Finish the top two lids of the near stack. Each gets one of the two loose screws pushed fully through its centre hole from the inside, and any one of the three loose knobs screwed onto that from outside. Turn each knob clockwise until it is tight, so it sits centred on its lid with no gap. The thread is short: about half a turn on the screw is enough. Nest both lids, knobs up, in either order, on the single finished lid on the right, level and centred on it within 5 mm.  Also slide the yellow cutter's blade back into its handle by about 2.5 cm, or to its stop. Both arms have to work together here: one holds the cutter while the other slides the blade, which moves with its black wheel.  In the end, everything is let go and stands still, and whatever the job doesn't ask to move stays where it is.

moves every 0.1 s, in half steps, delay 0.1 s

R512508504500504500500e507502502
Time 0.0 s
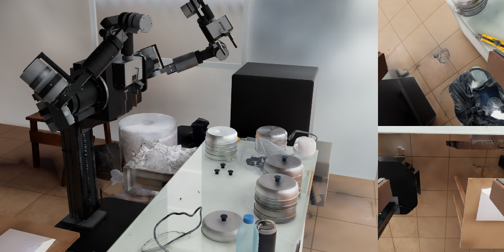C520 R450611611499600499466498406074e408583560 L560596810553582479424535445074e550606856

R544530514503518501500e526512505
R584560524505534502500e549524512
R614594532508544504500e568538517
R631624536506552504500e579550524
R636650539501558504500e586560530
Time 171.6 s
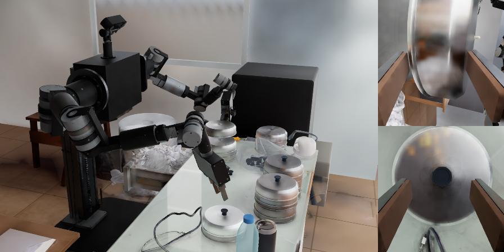C520 R529674569531594514542500409043e424622560 L545674744475536410491407466042e522689871

L506518500
L502518499
L500518500
L500518500
L500516500
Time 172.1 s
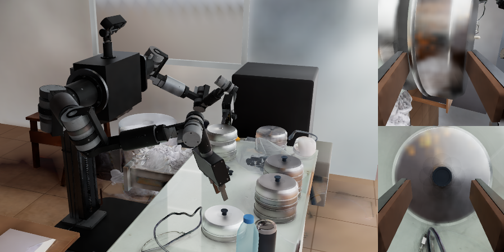C520 R529674569531594514542500409043e424622560 L546678744475537410490407465042e521690872

L500514500
L500512500
L500510500
L500510500502500499490
L500510500
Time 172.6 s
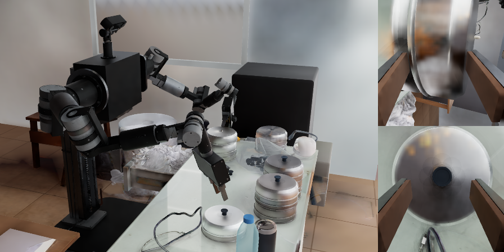C520 R529674569531594514542500409043e424622560 L546682744475537411490407464042e520691872

L500508500
L500508500
L500506500
L500506500
L500506500
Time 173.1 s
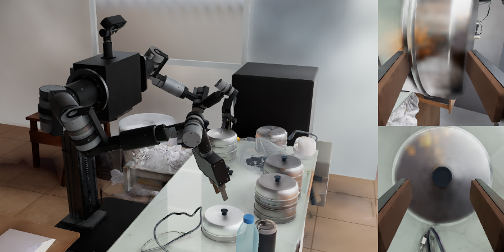C520 R529674569531594514542500409043e424622560 L546683744475537411490407464042e520691872

L500506500
L499504498
L499504498
L500506500
L500506500
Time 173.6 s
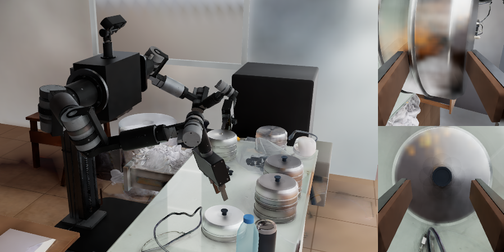C520 R529674569531594514542500409043e424622560 L546685744475537411490407464042e519692872

L500504500
L500504500
L500506500
L500506500
hold
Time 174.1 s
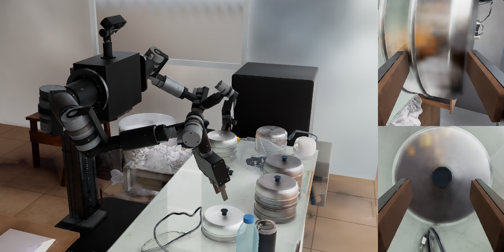C520 R529674569531594514542500409043e424622560 L546686744475537411490407464042e519692872

hold
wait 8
L500500500500500500506
hold
hold
hold
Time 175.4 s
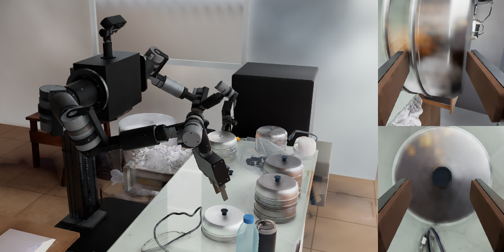C520 R529674569531594514542500409043e424622560 L546686744475537411490407464040e519692872

hold
hold
hold
L500500500500500500518
L500500500500500500518
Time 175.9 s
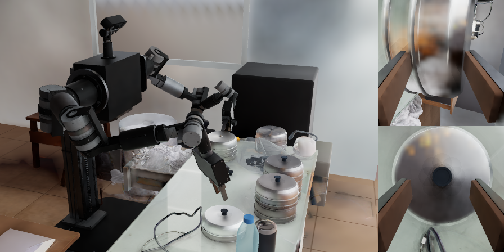C520 R529674569531594514542500409043e424622560 L546686744475537411490407464050e519692872

L500500500500500500506
hold
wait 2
L504500511
L506500521
L507486525
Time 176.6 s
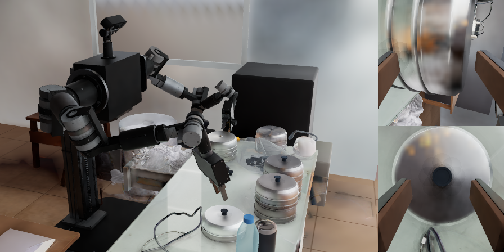C520 R529674569531594514542500409043e424622560 L547686747475537411490407464056e519691874

L507472523
L508456521
L508446521
L505436513
L503428507
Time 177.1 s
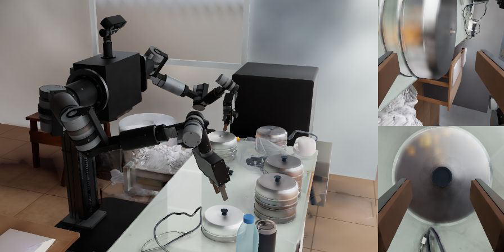C520 R529674569531594514542500409043e424622560 L548674751475537411490407464056e523687876

L500418496
L500410487
L496406484499500498492
L496404482499500498492
L495404481500500500493
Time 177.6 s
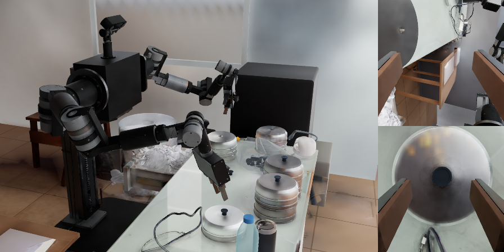C520 R529674569531594514542500409043e424622560 L547651748475538411490407464050e531677871

L496404482500500500495
L498444490
L499484496
hold
hold
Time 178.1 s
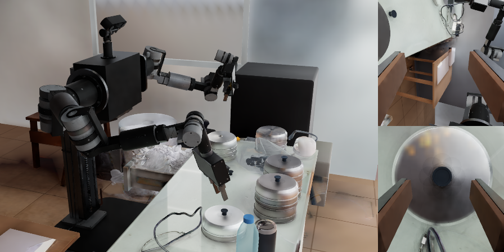C520 R529674569531594514542500409043e424622560 L547639746475538411490407464046e538669862

hold
L501504491501500497500e502500493
L506516466502504493500e505498468
L509534433505510485500e512494436
L506552402509516479500e514488405
L499568377515520471500e513480382
L487586362519524465500e506472363
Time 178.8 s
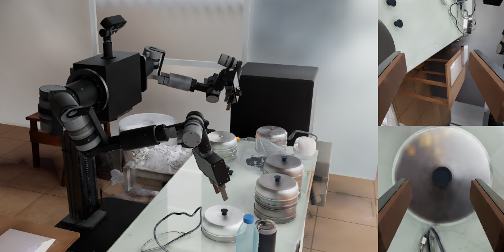C520 R529674569531594514542500409043e424622560 L548653722473551418467416458046e539666841

L473598354523530459500e495466350
L465606360527536452500e484458344
L456608371530538448500e470454345
L457604390533540445500e457450352
L462592410534540442500e449450363
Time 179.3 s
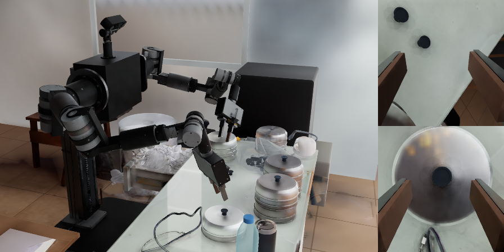C520 R529674569531594514542500409043e424622560 L541680691480579443424451459046e534657808

L470574430533538445500e443454381
L479556450529534453500e443460400
L487538464526528460500e447468422
L494522479519522470500e460476444
L496510489510512481500e476488470
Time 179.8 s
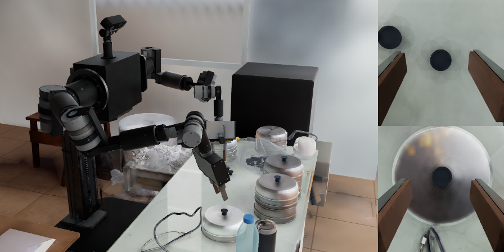C520 R529674569531594514542500409043e424622560 L536694679505595469402498478046e522647783

L498504494504504492500e491494488
hold
hold
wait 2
L496522501e497514503
L491566505e493540509
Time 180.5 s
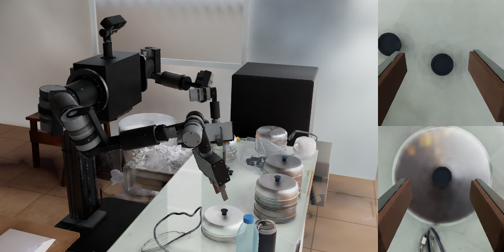C520 R529674569531594514542500409044e424622560 L536696678507595469402500480046e519647781

L489576506e492546512
L493540505e495522504
L498508501
hold
hold
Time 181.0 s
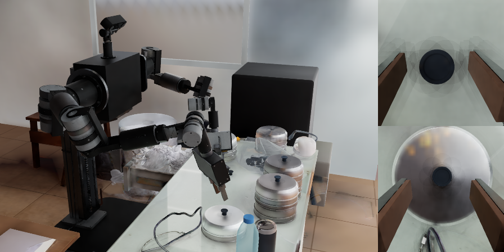C520 R529674569531594514542500409044e424622560 L535706679507595469402500480046e519653782

hold
L500500500500500500460
L500500500500500500460
L500500500500500500476
L500500500500500500478
L500500500500500500478
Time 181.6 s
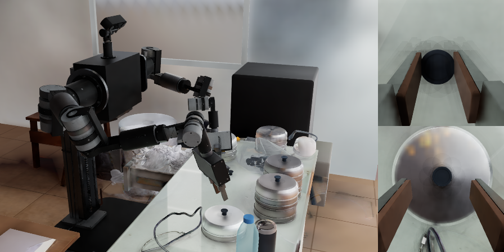C520 R529674569531594514542500409044e424622560 L534704679507595469402500480023e519651782

L500500500500500500478
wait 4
L500464506
L502428510
L504418511e505474496
L504422516e505478496
L503426518
L505424519
